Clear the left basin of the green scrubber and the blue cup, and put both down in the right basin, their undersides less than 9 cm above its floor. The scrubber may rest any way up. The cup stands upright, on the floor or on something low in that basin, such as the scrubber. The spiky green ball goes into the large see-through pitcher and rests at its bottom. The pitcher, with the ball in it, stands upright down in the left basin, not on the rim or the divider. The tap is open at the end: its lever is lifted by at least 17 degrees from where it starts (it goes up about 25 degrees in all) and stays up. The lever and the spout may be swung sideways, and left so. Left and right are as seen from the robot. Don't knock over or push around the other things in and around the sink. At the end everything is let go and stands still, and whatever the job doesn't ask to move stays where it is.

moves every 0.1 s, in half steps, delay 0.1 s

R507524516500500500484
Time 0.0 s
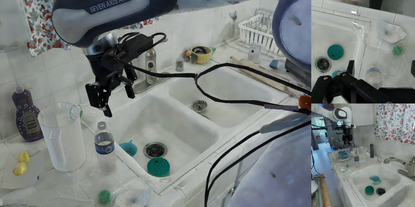C536 R479617404523597494441508419088e555525335

R515548531500502502484
R522572547502502502486
R520562544
R522564549502500502484
R521564553504500503483
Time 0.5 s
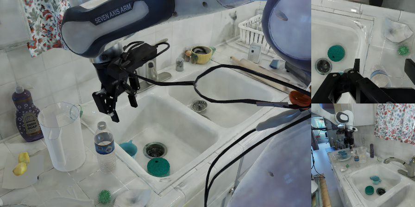C536 R481626409522597492439507421070e553525338

R524572559504500503486
R520556548
R519560552503502505489
R516562556505504507488
R519570562505506507490
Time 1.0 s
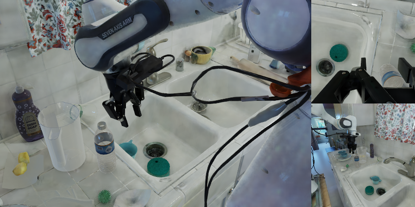C536 R484638417519598493437507423044e550526343

R519554550503504505500
R517558554504508509500
R514560559508512514500
R515568566509518518500
R512554549505516515500
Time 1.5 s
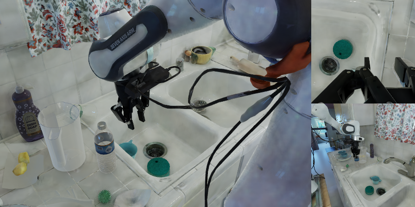C536 R487650427514599495431506428044e546527349

R510556548505518517500
R505558554507520519500
R505566562508522522500
R507554550505516515500
R507558552505518515500
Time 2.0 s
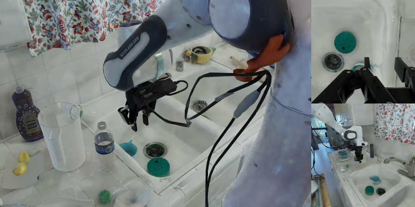C536 R489661436503600498422501437044e543529356

R502562555505520517500
R501568563506522521500
R503556551505516517500
R503560553505514515500
R500564557507516516500
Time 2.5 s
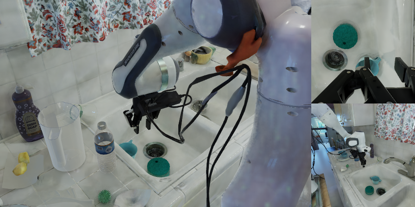C536 R490672444493600501415495448044e539533364

R495570564507516516500
R494556554506512511500
R492562557506512511500
R487566561506512513500
R484574566507514516500
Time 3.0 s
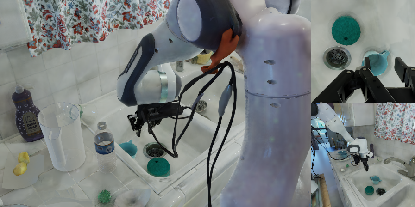C536 R490683452486599505411490456044e535539373

R488560555506510511500
R488566557506510511500
R485570560506512513500
R482576566505514515500
R486562554506510511500
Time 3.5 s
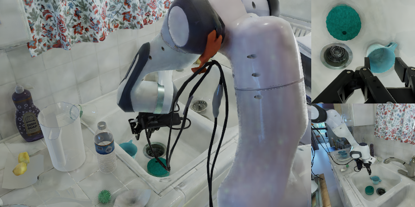C536 R488695460480598509408485464044e533548384

R486568556506510511500
R483570560506512513500
R481574562508514514500
R486562556506512511500
R485560548506508509500
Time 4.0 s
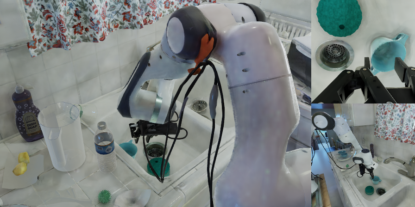C536 R487708468475596513406480471044e533559394

R484552542504506509500
R483544538505504507500
R484538534505504507500
R486530530505502505500
R489526526505502505500
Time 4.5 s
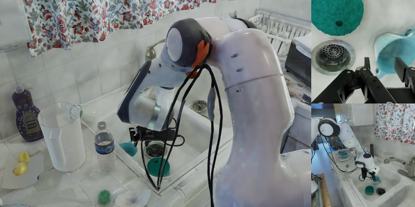C536 R485716472473595515406478474044e533567401

R492520523503502505500
R492518523503502505500
R494518521
R494518521503502505500
R494514519
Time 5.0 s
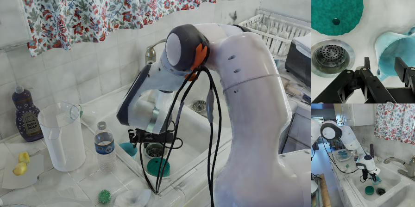C536 R484720473472595515406477475044e533571403

R497508516
R497504516
R498500514
R498498512
R498498512
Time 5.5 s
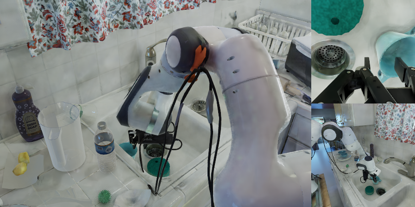C536 R483721474472595516406476475044e533573404

R500500510
R501500506
hold
hold
hold
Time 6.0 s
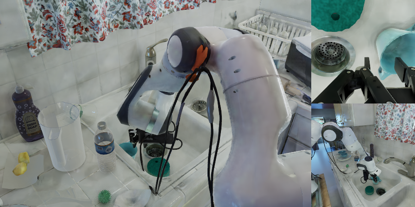C536 R483721476471594517406475475044e534574404

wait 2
R491514504
R484526509
R479536513
R480534511
R484534509
R490528510
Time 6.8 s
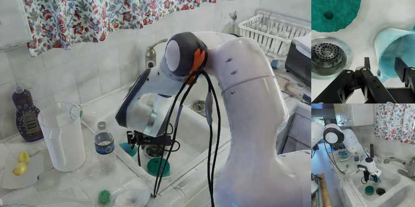C536 R480725476470594516407474475044e533578406

R492524511
R494522509
R496522509
R497522508
R497520508
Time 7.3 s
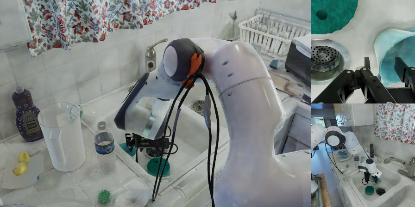C536 R479729477469594516407474475044e532582407

R499514506
R499508506
R501504504503498496460
R501502504503498496460
R502502502501498496460
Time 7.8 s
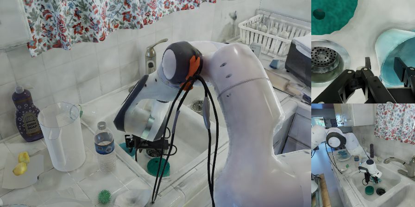C536 R479731478469594517407474475031e531584407

R502502500501498496469
R502502500501498496479
R500502500500500498490
hold
hold
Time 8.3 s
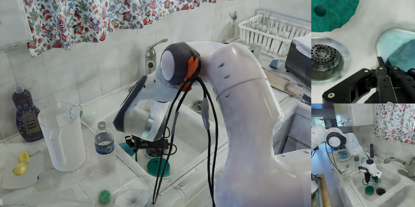C536 R478731478470594517407476474005e530584407

R502502498
R502502498
R502502498
R502502498
R502502498
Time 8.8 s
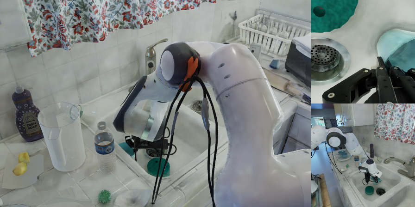C536 R478731478471594517406475475004e531583407

R502502498
R502502498
R502502498
R502502498
R502502498
R502502498
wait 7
R513456498500504498496
R522410500500508498496
R520410500500508500496
R509416496
R498436489
R494456487
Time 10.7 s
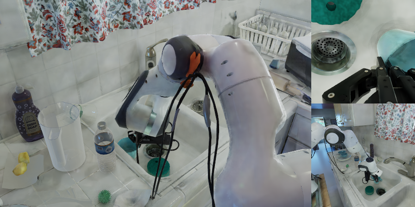C536 R482723480472594519405477477004e531578405

R492468488
R492472490
R491472494
R491476494
R491484494
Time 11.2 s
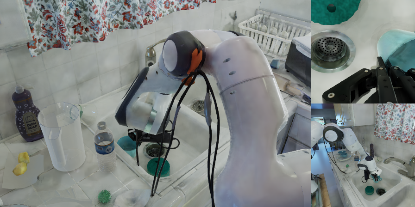C536 R482720479472594519405476478004e532575404

R494494497
hold
R500506500
R500506502
R500506502
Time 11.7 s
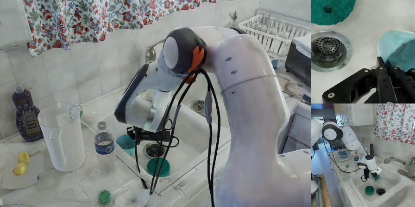C536 R481719478471594518405475478004e532573403

R499506504
R499506504
R499506504
R499506504
R499504504
R499504504
R499502506
R499502506
R527462509500516500496
R557424510500532500496
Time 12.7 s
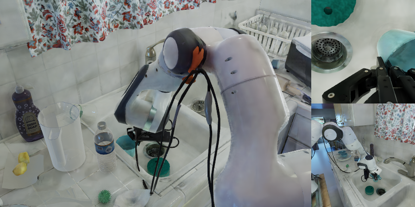C536 R481719478471594518405475479005e532571402

R586388509500544498496
R602362500500552498496
R608350489500554498496
R578384475498540498496
R577388469496540497496
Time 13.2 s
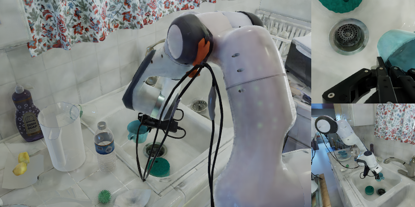C536 R497701484477594527403475506005e534560396

R586396473496546499496
R601392482496552499496
R613394492496556501496
R620398499496558501496
R611416502496550501496
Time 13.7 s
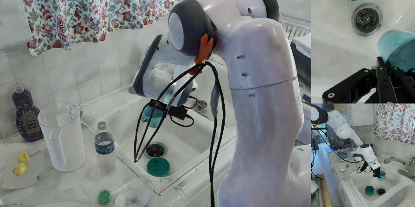C536 R515684487487594533409476534005e534548385

R601436502496544501496
R589452504495540503496
R564468497496530501496
R562476503496528501496
R565478512498528502496
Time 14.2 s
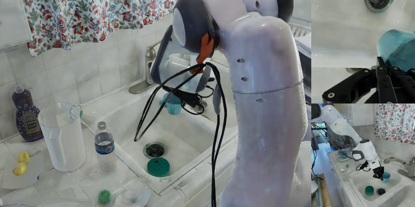C536 R533675491495594534420476554004e536544381

R573476521498532502496
R560478519498526502496
R562484526498526502496
R565490532498528500496
R576494540498530500496
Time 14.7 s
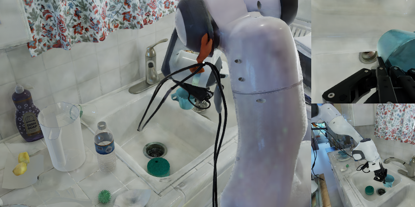C536 R545672495499594534430475567004e537544382

R563498536498524500496
R566502538498526500496
R572502541498528500496
R581500545498532500496
R566500538498526500496
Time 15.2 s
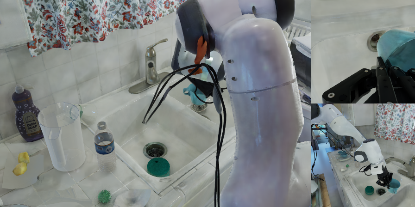C536 R559672501505594534441475577004e538547386

R570506541498526500496
R571512543498530500496
R581516547498534500496
R566514540498528500496
R566526542498530500496
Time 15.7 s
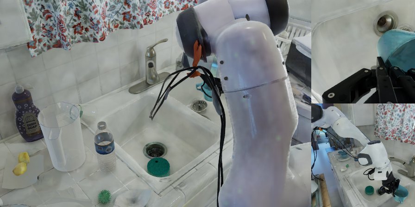C536 R572673508510594532454476586004e538553392

R565534544498534500496
R571542547500538500496
R570554549500540500496
R568564549500542500496
R562568548500540500496
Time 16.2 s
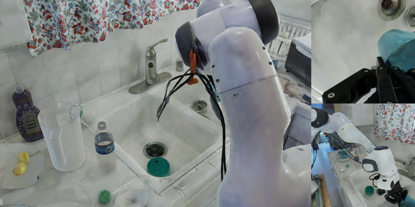C536 R584681513516594529473476593004e539563400

R557574547500540498496
R551580546500540498496
R547584543500540498496
R534562537502530498496
R534564537502528498496
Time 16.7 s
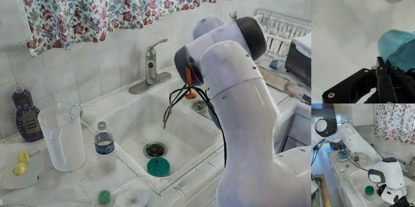C536 R593696518523594524494477597004e539579408

R534566537502530500496
R538574537502534500496
R534562535502528500496
R532568534502530498496
R530574534502532500496
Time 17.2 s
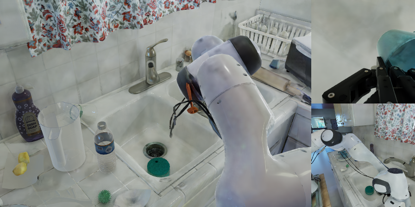C536 R598709522526594520510477597004e542594412

R528578534502532500496
R525566531502528498496
R519562528502518498496
R514554525502512498496
R510546522502508498496
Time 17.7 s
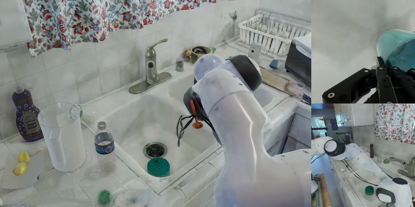C536 R602723524528595516523478595004e546608414

R509536520502506498496
R507528518
R507520516
R505514515
R506512513
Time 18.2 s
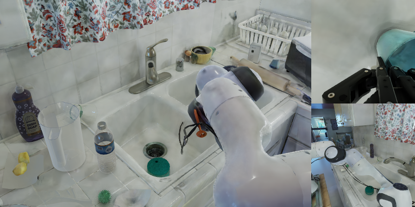C536 R602730525529594516523477595004e550616414

R506512511
R506514509
R507514505
R508514503e522512500
R508512501e520510500
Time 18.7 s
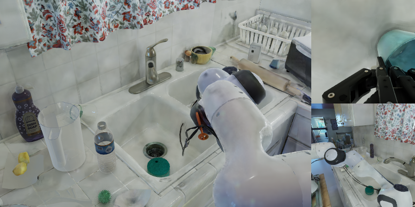C536 R602731527529594517523476594004e551618414

R506512499500504500532
R507512497500504500532
R505512497500504500531
R504502503500504498520
R501494508502502498510
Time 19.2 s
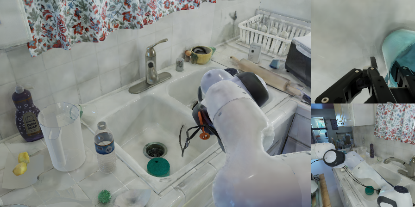C536 R603733525529594515524477594035e553619414

R498490510
R499492506
R500496502
hold
hold
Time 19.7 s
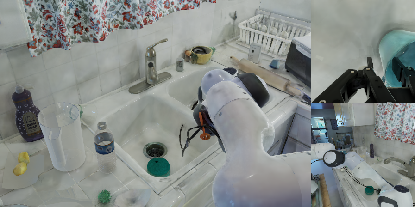C536 R603732527529594516525476594036e552618414

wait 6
R490456490
R477412484
R453380467496488501511
R432360449491476504511
R415360428487466506522
R406366412484460507513
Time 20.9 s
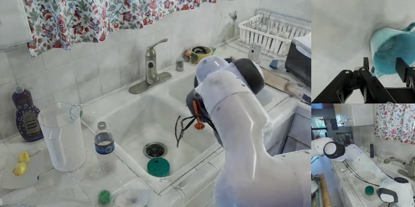C536 R597715527529594518516477596048e546604414

R429410418488470508525
R426418414488468508515
R427416412486462508514
R424422413487460506520
R420424416489462506515
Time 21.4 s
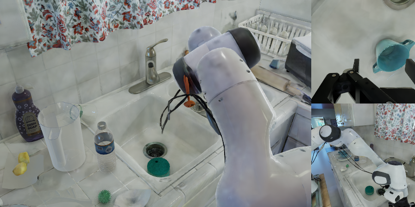C536 R583699517522596516495485599074e537581408

R419432418490464508515
R445452435493474507507
R447464435495476505500
R445470435495476505500
R433472431493472505500
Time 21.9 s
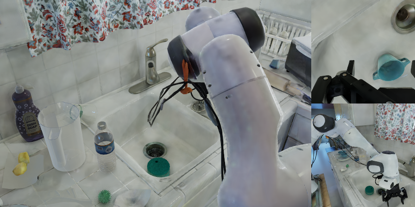C536 R571691507516598514478490597088e534567401

R447476446495478503500
R443480445497478504500
R439486442497478506500
R432492435495474505500
R450492448497480504500
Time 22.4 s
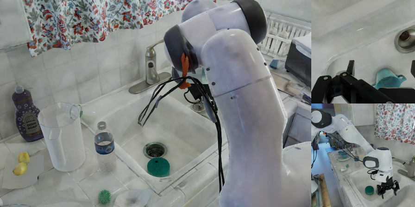C536 R558690499512599512465493593088e532560395

R448494448497480504500
R447498446497478504500
R438504440495476503500
R454500453497482504500
R452508453497480504500
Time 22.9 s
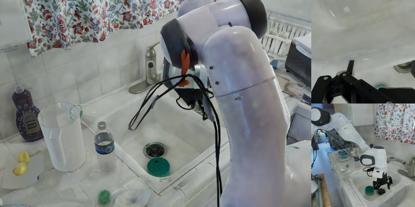C536 R545692490509599509453496588088e530556392

R450514452497478504500
R443522445495474503500
R461514456497482504500
R461522458497480504500
R459528458497478504500
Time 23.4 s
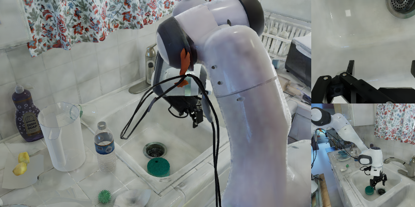C536 R534696483506600507442498581088e528556390

R451538455497476504500
R466530465499482504500
R469540470497482504500
R470550472498480502500
R465564469497478504500
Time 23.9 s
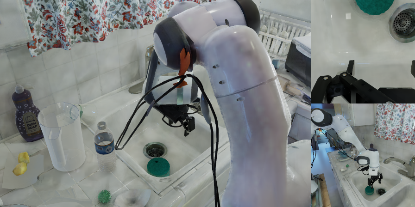C536 R524703476503600504431499573088e526557390

R477554480500484502500
R477560480498484502500
R473564479497482504500
R469566480497480504500
R475556489499486504500
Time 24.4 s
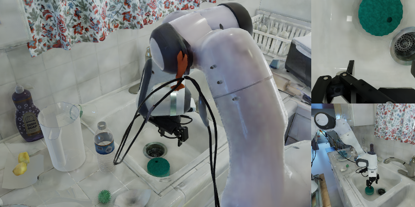C536 R516713469502600501422501563088e524561392

R486556498500490502500
R493554503500494502500
R499552508
R503548509502498502500
R502544511
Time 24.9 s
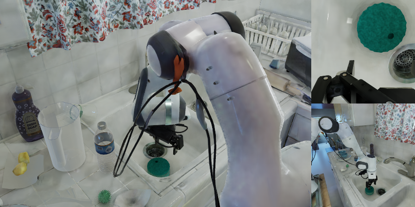C536 R512721467502600499419502558088e523566395

R504538509
R504532509502500502500
R504530509
R504528509502498502500
R504528509
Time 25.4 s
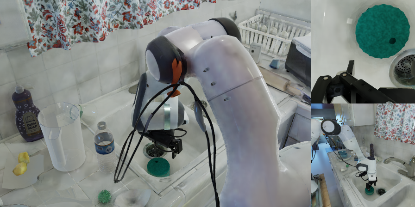C536 R511725466501600499418502557088e522570397

R506524509
R508518510
R508514510
R508512510
R508510510
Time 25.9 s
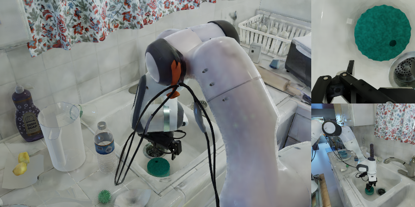C536 R511727466501600499417502556088e522571398

R510510510
R511510508
R507508505
R502504502
hold
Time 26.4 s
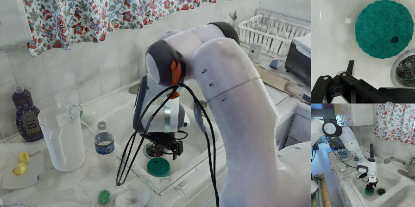C536 R512729467501600500418501557088e522572398

hold
hold
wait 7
R496524497
R492548497
R492548499
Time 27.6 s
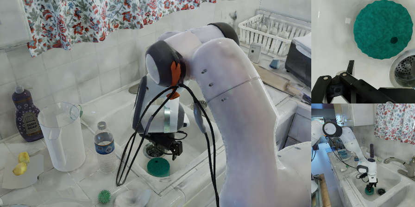C536 R511730467500600499418501557088e522574399

R491550496
R491546496
R486534489
R480522484
R479520482
